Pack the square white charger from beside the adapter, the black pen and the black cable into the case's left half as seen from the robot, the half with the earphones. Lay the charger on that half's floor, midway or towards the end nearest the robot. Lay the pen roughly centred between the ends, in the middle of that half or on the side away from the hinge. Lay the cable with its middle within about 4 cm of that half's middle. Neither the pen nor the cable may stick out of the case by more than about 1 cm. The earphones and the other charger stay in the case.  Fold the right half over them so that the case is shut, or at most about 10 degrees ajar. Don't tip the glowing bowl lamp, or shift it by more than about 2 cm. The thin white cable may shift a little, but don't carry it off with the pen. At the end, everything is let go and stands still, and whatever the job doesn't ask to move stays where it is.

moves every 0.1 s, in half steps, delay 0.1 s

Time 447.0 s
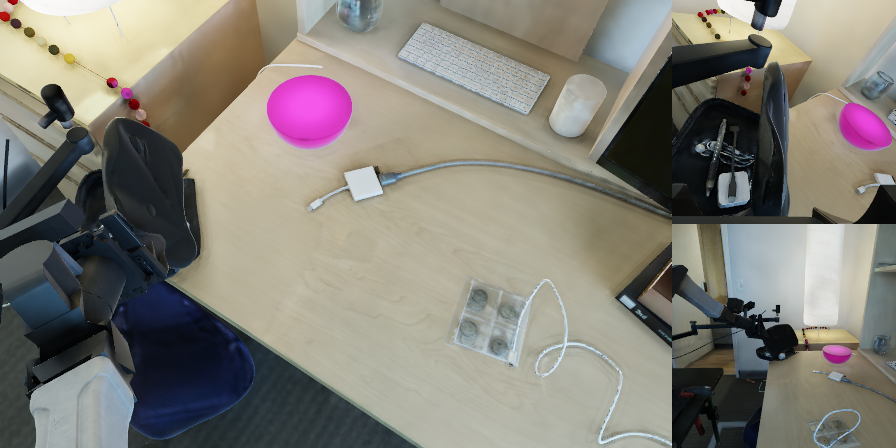C560 R439655327495541591591464521050

R550498459476482532500
R565508488474482532474
R560516504474478532474
R524524531476474530464
R491512557480474531485
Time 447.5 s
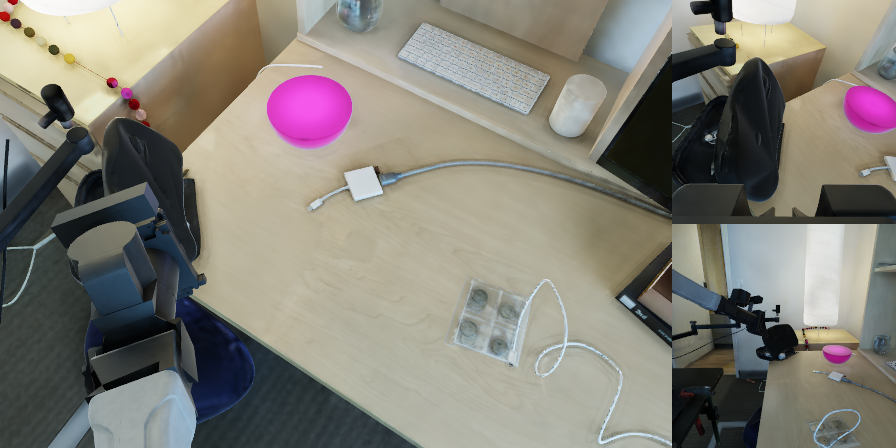C560 R451650324482548586594483529015

R470506564486476527493
R468522564482478525500
R468534566479480521500
R471534578479484523500
R469532578479484523500
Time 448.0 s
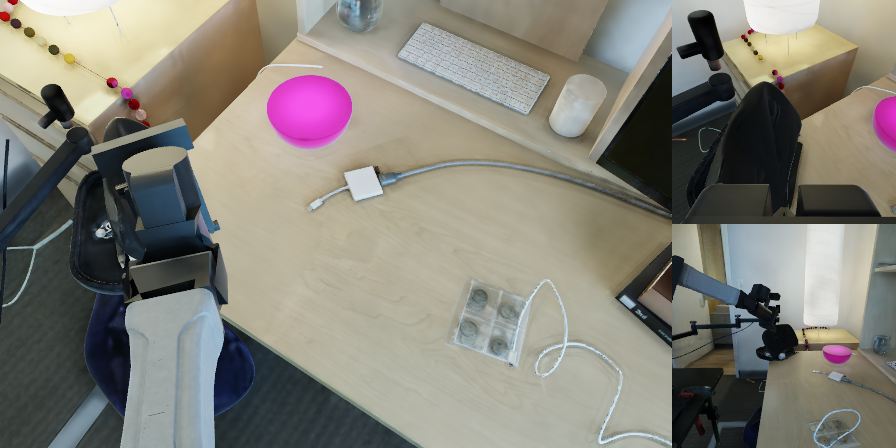C560 R449647339462551577591504542000

R467530578479486523500
R468532572481486521500
R462538570481486523500
R458544567481486523500
R467546552483490519500
